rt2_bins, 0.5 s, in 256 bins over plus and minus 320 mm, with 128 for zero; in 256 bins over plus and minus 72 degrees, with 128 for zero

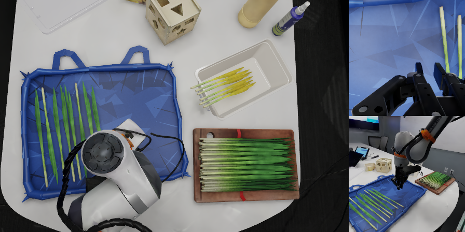R 448 263 102, 1 2 -100, 1 100 2, 22. Camera 435 198 853, 17 -15 -97, -1 -99 15

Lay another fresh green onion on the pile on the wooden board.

0 131 140 110 128 129 140 193
